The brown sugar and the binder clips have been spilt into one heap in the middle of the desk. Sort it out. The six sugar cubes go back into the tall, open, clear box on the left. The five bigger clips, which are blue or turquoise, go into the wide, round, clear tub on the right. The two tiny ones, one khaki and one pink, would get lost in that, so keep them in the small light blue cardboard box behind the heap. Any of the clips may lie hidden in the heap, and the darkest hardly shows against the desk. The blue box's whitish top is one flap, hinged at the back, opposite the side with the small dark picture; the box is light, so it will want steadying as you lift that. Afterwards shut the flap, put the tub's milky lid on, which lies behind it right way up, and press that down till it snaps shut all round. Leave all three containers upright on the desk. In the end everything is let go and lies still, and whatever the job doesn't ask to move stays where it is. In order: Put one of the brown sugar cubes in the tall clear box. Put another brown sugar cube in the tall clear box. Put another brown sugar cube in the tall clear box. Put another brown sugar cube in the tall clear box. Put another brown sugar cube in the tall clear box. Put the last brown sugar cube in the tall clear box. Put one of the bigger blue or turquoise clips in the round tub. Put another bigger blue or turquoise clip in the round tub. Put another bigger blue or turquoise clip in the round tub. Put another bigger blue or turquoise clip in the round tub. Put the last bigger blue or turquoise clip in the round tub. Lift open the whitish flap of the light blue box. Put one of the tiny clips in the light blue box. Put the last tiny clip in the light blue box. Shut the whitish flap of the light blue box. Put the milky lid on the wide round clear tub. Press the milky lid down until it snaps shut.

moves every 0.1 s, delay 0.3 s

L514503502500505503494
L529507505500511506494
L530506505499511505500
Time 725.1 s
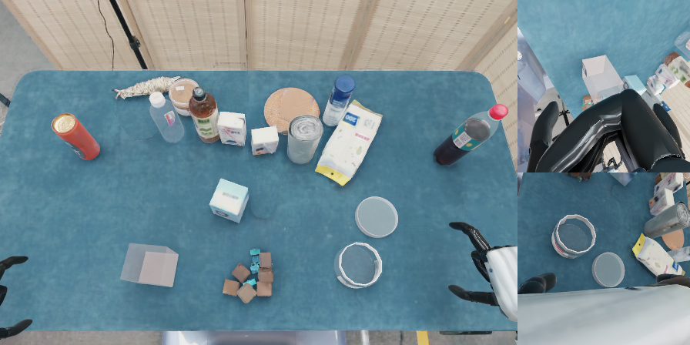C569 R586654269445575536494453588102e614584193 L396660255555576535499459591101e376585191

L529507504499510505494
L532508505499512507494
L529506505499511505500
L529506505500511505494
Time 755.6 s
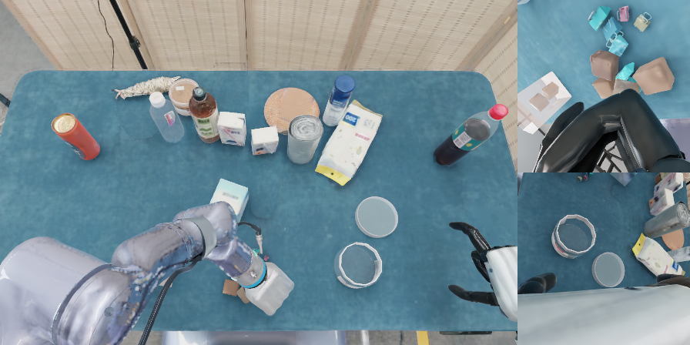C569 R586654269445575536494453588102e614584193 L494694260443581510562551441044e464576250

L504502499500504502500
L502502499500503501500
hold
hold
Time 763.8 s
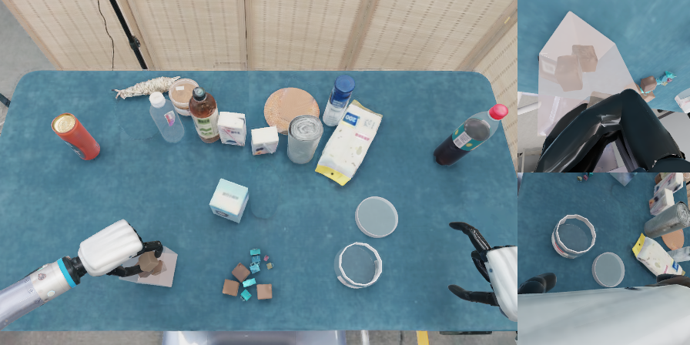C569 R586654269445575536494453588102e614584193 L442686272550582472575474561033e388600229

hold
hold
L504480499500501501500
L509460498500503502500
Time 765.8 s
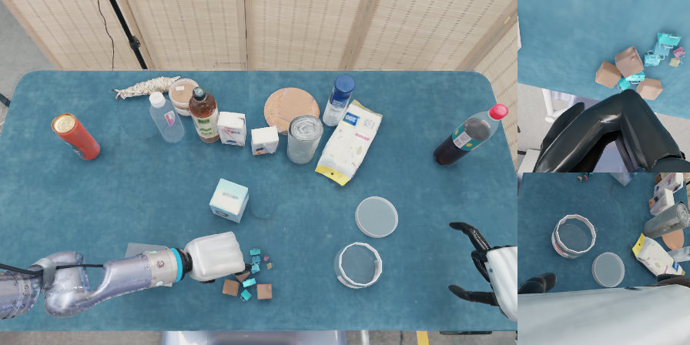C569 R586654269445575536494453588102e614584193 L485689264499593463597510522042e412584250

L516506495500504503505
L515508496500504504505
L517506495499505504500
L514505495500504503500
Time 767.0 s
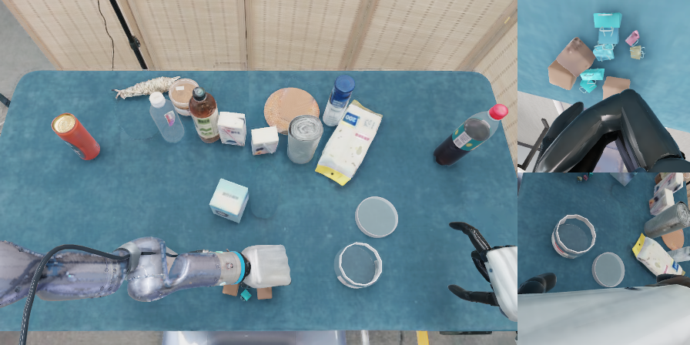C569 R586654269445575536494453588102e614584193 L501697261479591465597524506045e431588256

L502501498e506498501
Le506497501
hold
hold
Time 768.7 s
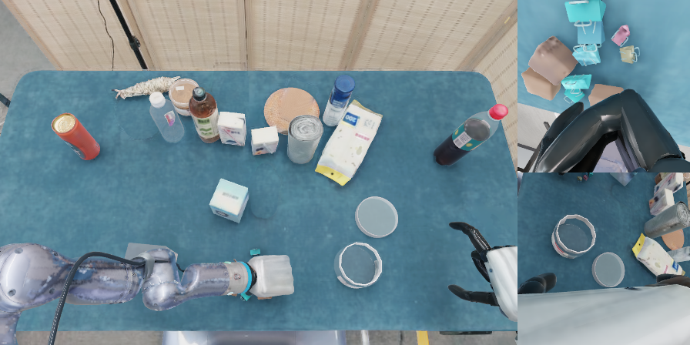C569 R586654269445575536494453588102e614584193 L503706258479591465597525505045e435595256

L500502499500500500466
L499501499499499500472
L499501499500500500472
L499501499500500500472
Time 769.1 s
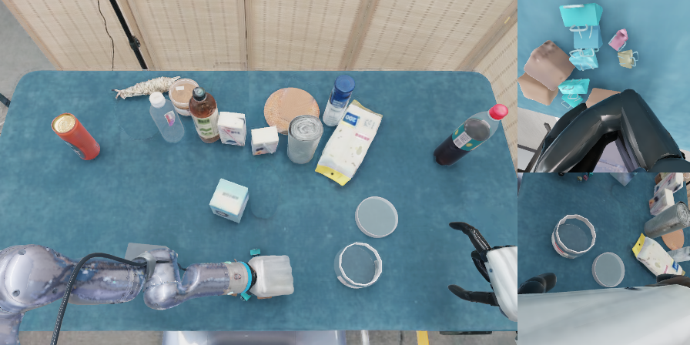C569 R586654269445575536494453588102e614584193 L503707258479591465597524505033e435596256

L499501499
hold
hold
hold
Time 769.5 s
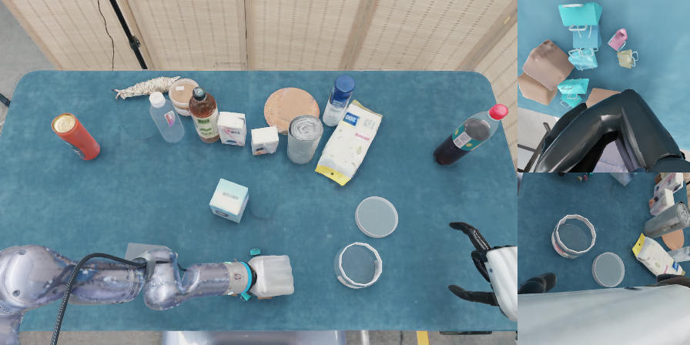C569 R586654269445575536494453588102e614584193 L503707257479591465597524505033e434595256

hold
L496484500
L492467501500499500490
L477460511501492500490
L462463514502487500490
L452466515501485501490
L452465515501485500490
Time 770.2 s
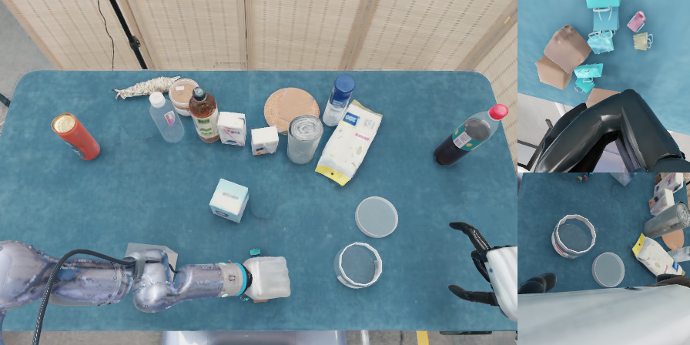C569 R586654269445575536494453588102e614584193 L498697256480591463597525508033e430587255

L452466515502486500490
L452467514502486500490
L458473513503488500490
L464480511503491501490
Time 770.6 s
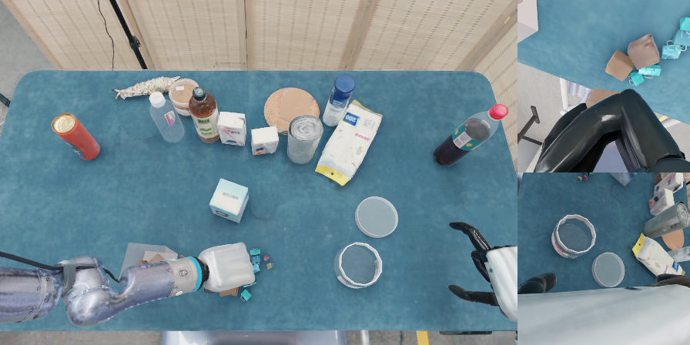C569 R586654269445575536494453588102e614584193 L478684260486590460593526527033e417571249

L468483509501491500490
L478488508502494500490
L476494508502495501490
L470496507501492500490
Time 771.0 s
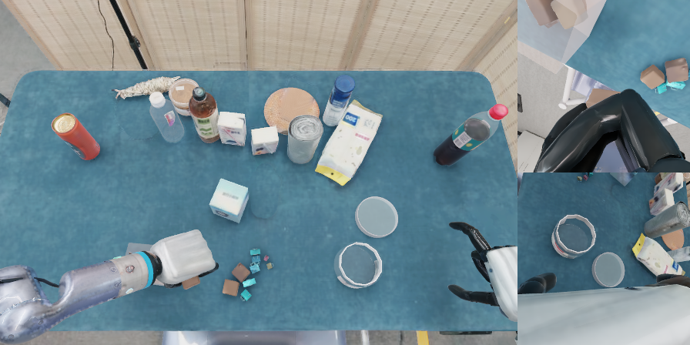C569 R586654269445575536494453588102e614584193 L462676263493591458587526542033e406562240

L465497510502492501490
L476497507502495500490
L480499507502497500490
L482501506501496500490
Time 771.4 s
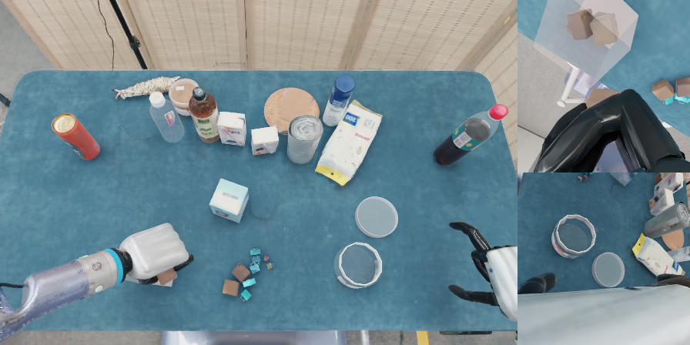C569 R586654269445575536494453588102e614584193 L451675265496591458582527551033e401560234

L482502506502496501490
L487500505501496500490
L489499505501497500490
L491499505501498500490
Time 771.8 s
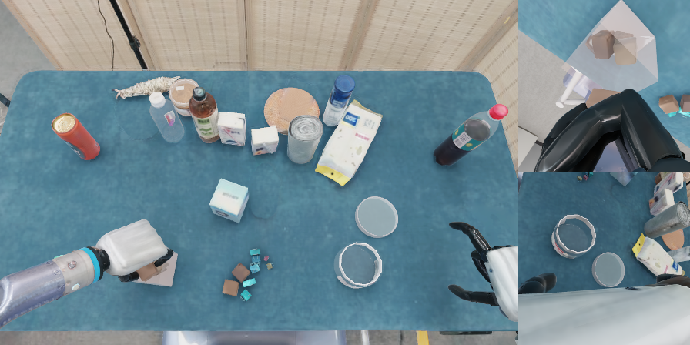C569 R586654269445575536494453588102e614584193 L443676267497591459579527555033e399560232

L493499504
L494499503
L495499503502499500490
L495499504
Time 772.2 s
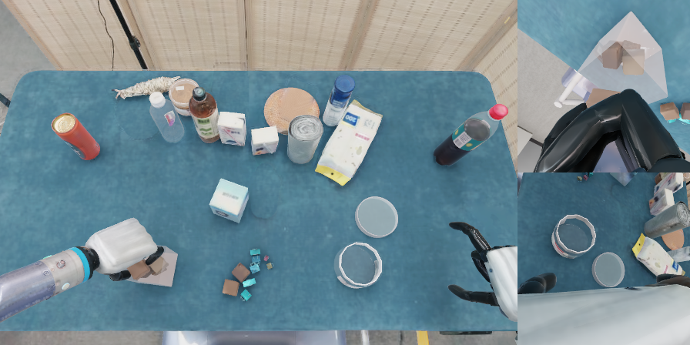C569 R586654269445575536494453588102e614584193 L439676267499591459577527558033e397560231

L496499504501498499490
L497498504
L499498502
L501498502
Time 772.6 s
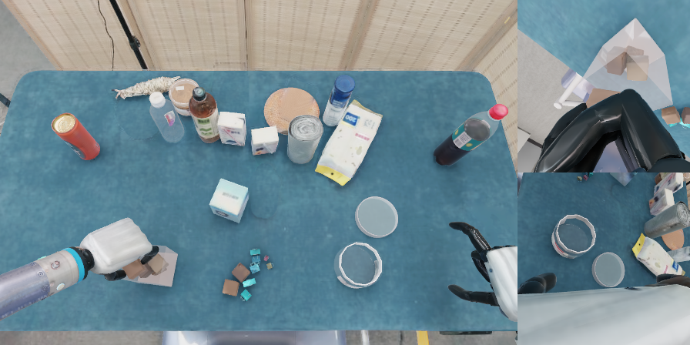C569 R586654269445575536494453588102e614584193 L436677268499592460576526559033e397560230

L500498502
L500498502
L500498502
hold
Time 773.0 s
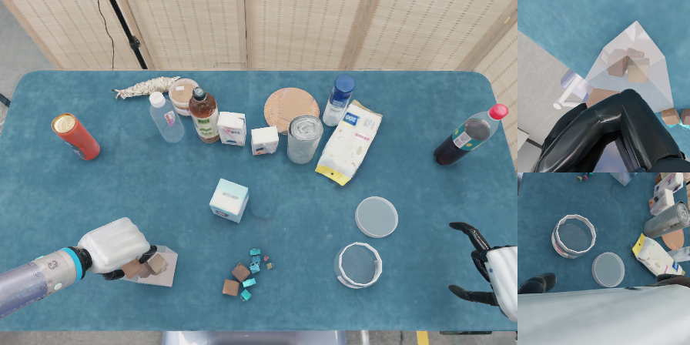C569 R586654269445575536494453588102e614584193 L436677268500592460576526559033e397561230

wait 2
L501508501
L501516501
L501521498
L501521498
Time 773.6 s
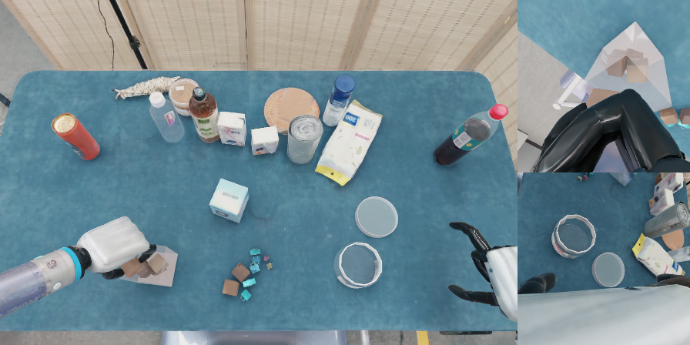C569 R586654269445575536494453588102e614584193 L436677269499592461576526559033e396562230

L502512498499499500514
L502504498499499500513
L501501499499500500510
hold
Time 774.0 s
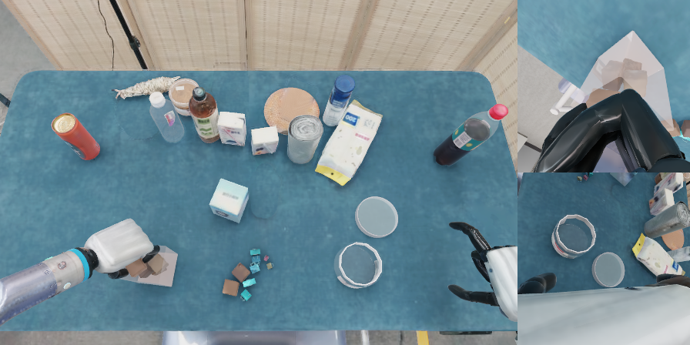C569 R586654269445575536494453588102e614584193 L436684269499592461576526560033e395567233

hold
L501501498
L507483498501503499500
L512466499502505498500
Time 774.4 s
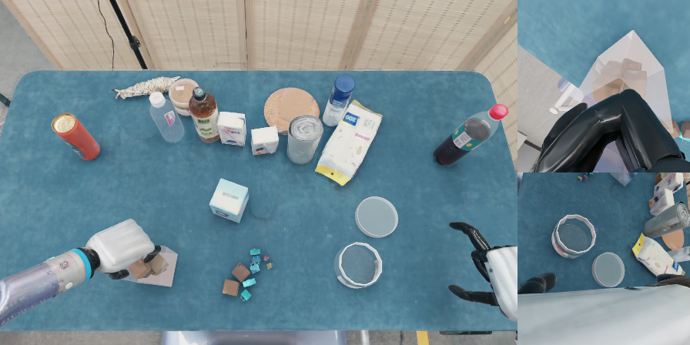C569 R586654269445575536494453588102e614584193 L436684269499592460576526560035e395566232

L521473502505511497506
L529489501506515496506
L534499497505517495506
L535501498506517494505
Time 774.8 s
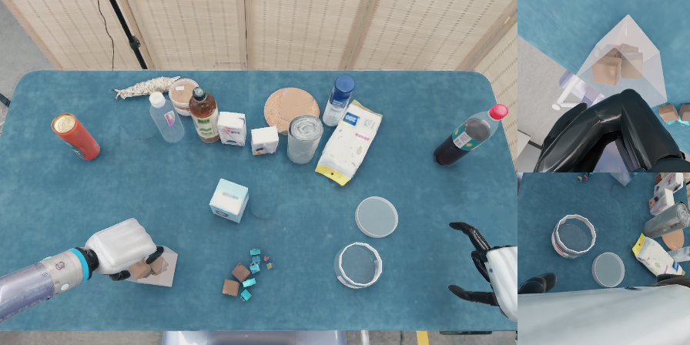C569 R586654269445575536494453588102e614584193 L441676268499593463581522554037e397563232

L533505498506517494506
L532508497506517494505
L530514497506517494505
L529518497505516494505
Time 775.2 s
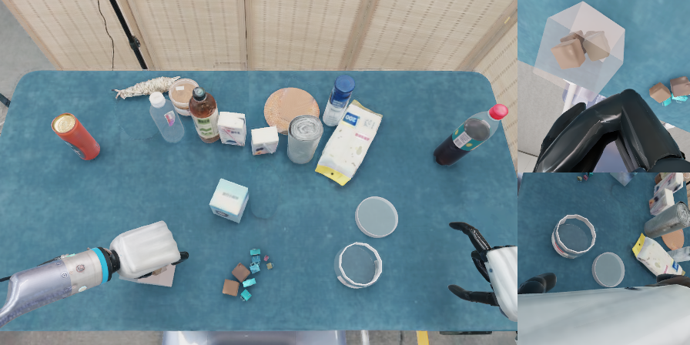C569 R586654269445575536494453588102e614584193 L454676268498596471593512535040e398567236

L528523496505517494505
L527525495505517494500
L524524494504515495505
L521520495504513496500
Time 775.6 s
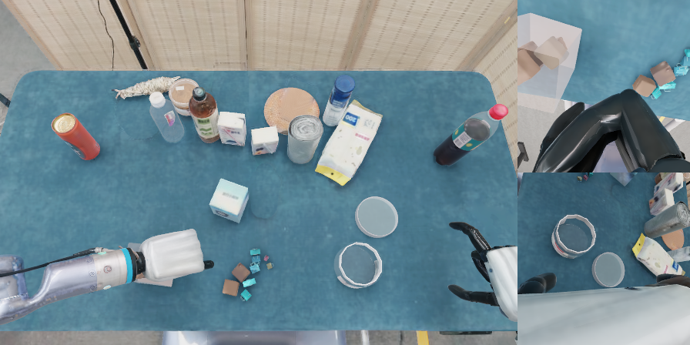C569 R586654269445575536494453588102e614584193 L466683268500598480599502513043e401579242

L517516496503511496500
L510508496501506498500
L508507497501505499500
L508508499502506498500
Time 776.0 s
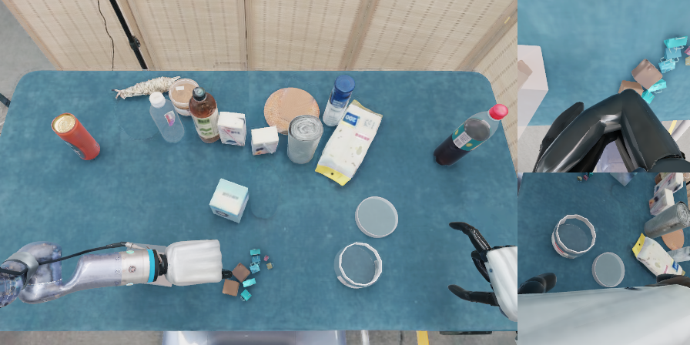C569 R586654269445575536494453588102e614584193 L474692267503599486600496494044e406591247

L509508497501506498500
L507506497501505498500
L506505498501504499500
L504505498500503499500
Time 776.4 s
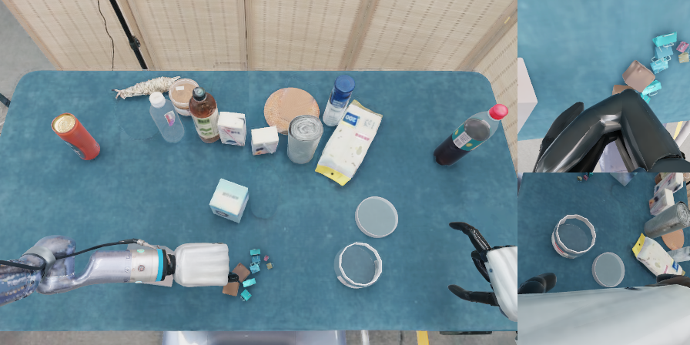C569 R586654269445575536494453588102e614584193 L477695266504599488599494487044e409596248

L505504498501503499500
L504505498501503499500
L505504498501503499500
L503502499
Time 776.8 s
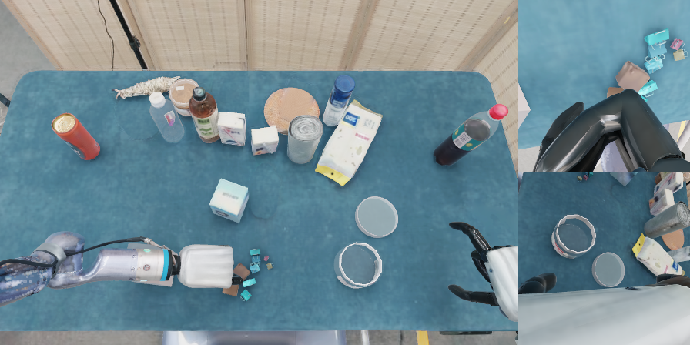C569 R586654269445575536494453588102e614584193 L479697266505599489598493483044e411599249

hold
hold
hold
hold
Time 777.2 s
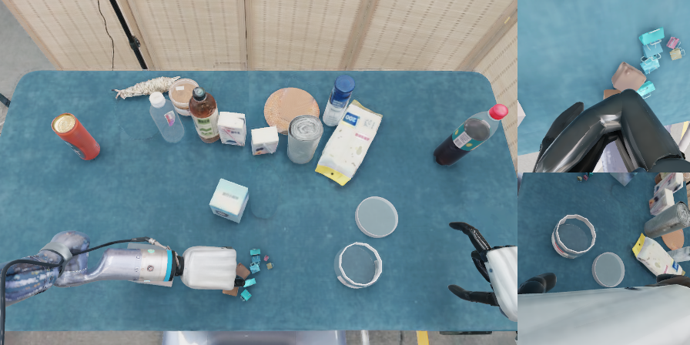C569 R586654269445575536494453588102e614584193 L480698266506599490598492480044e412601249

L504506493500501500505
L506511488500501501505
L507512486
L505509490
L504507493
L502507496
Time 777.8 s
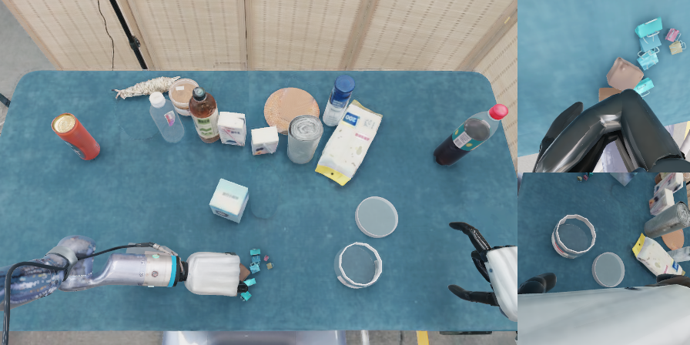C569 R586654269445575536494453588102e614584193 L482701262505599490597493478046e413603249

L501507498
L500506499
L500506498
L500506498
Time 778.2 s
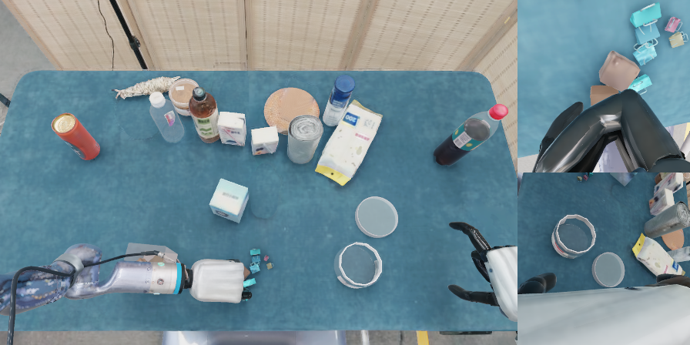C569 R586654269445575536494453588102e614584193 L483704260505599490597493479046e413606249

L500506498
L499505499499500500486
L499503500499500500486
L499501500500500500460
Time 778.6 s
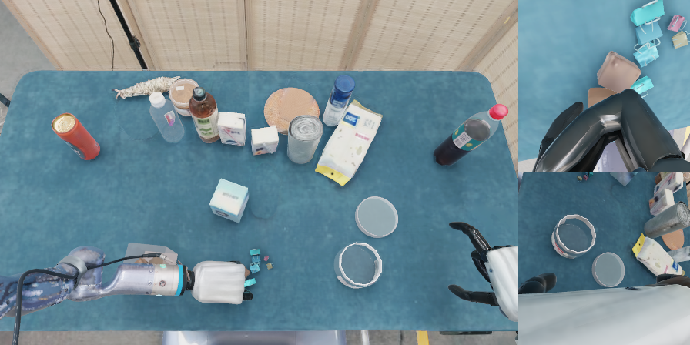C569 R586654269445575536494453588102e614584193 L484706259505599490597493479046e414607248

L500500499500500500466
L500500499500500500473
L499500500500500500473
L499500501500500500473
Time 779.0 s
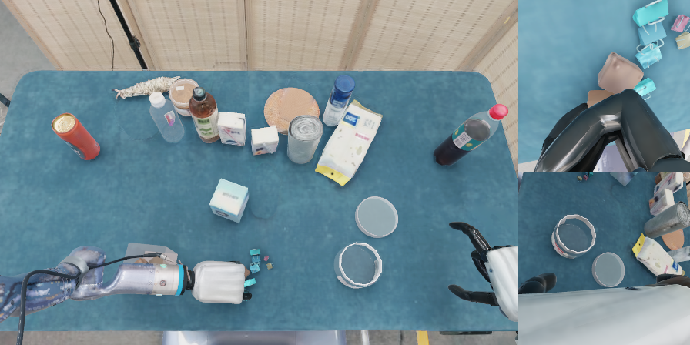C569 R586654269445575536494453588102e614584193 L484706259505599489597493479032e414608248

hold
hold
hold
hold
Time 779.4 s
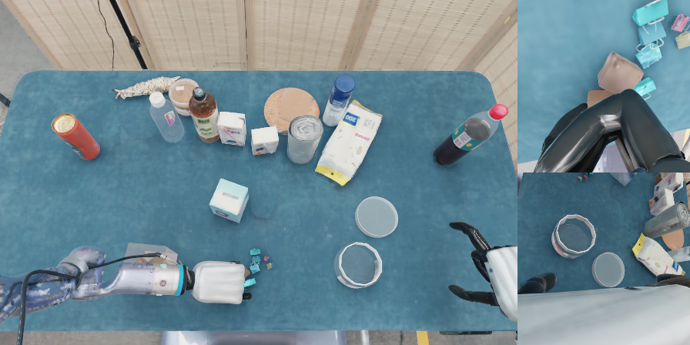C569 R586654269445575536494453588102e614584193 L483706260505599489597493479032e413607248

L499485500
L498470501500499500490
L485461510499493498490
L471461514497487496490
L462463516496484495490
L462462515495484495490
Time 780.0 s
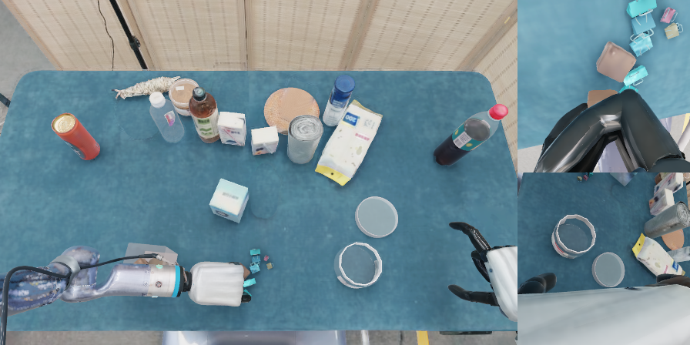C569 R586654269445575536494453588102e614584193 L482696259507599487598490482032e409600247

L462462515495484495490
L462462514495483495490
L463474513496485495490
L466485513497487496490
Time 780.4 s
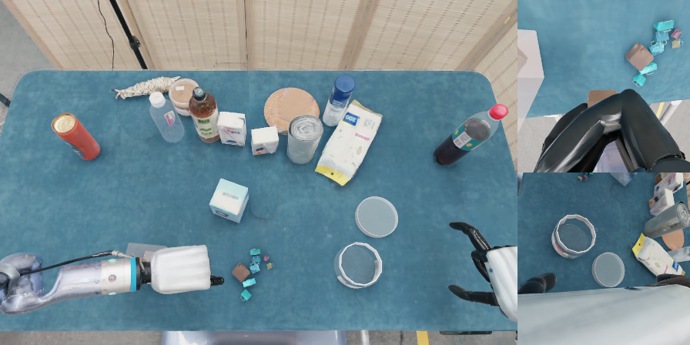C569 R586654269445575536494453588102e614584193 L467681264518597483598482505032e399589241

L471491510497489497490
L476496509497492497490
L480502507498494498490
L485504505499495498490
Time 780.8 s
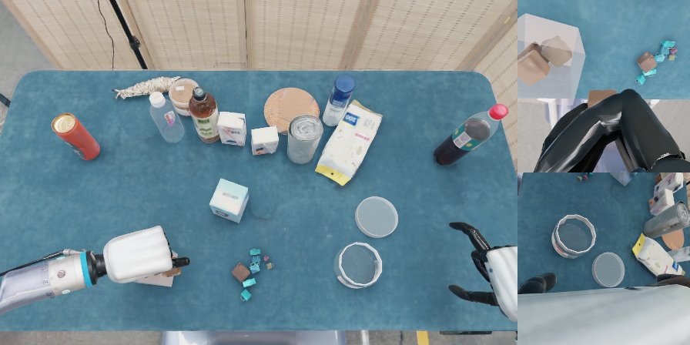C569 R586654269445575536494453588102e614584193 L453673269528594481594477525032e392584235

L489504503499496498490
L491503503499496499490
L493502503499497499490
L493501503499498499490
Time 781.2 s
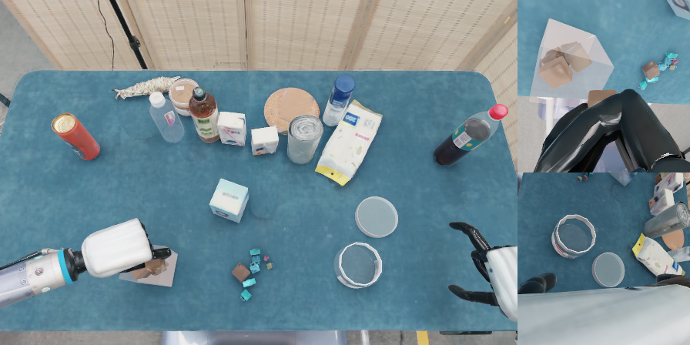C569 R586654269445575536494453588102e614584193 L446674271532593481591475532032e390586233

L494502502499498499490
L495502502
L495502502499498499490
L496501502
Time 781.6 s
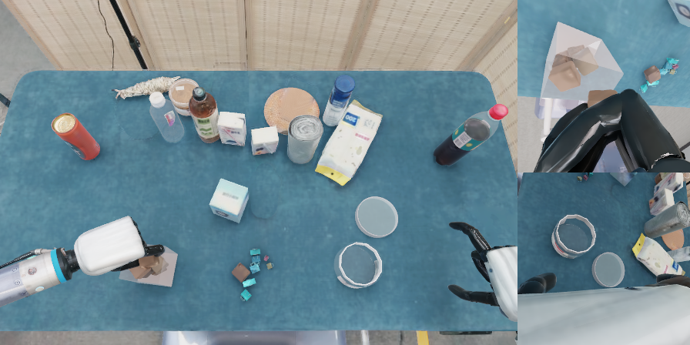C569 R586654269445575536494453588102e614584193 L444674272533592481590475536032e389587232

L497501501
hold
hold
hold
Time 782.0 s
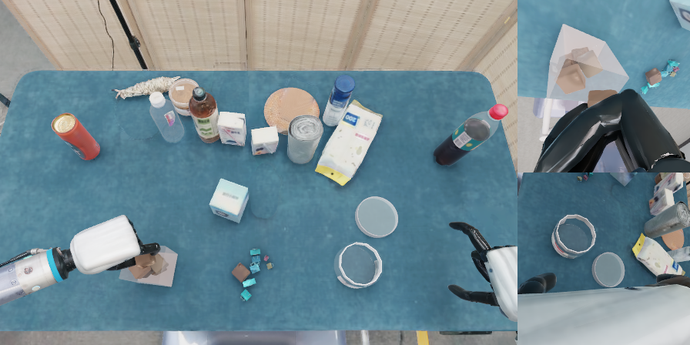C569 R586654269445575536494453588102e614584193 L442675273534592481589475537032e389589232

hold
L500509500
L500518500
L501522499
L502522499500499500490
L502513499500499500514
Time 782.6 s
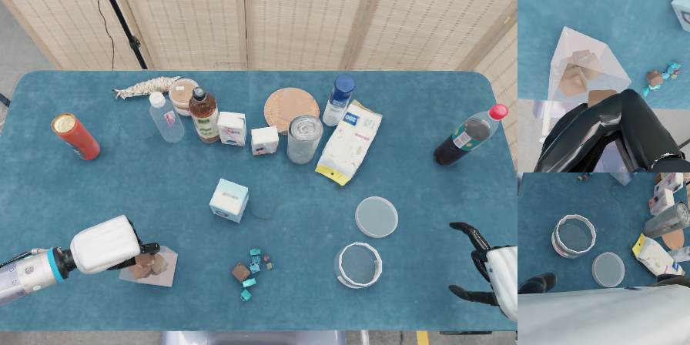C569 R586654269445575536494453588102e614584193 L441678273534592481589475538032e389592232

L501504500500500500514
L499501501501500500511
hold
hold
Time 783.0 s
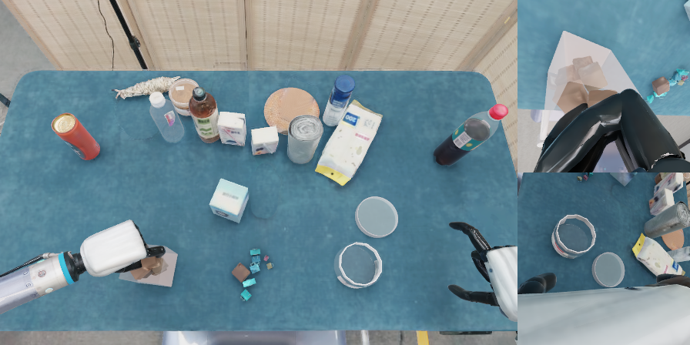C569 R586654269445575536494453588102e614584193 L442684273535592481589475538034e390597232

hold
hold
L508484500500498502500
L517467499500496504500
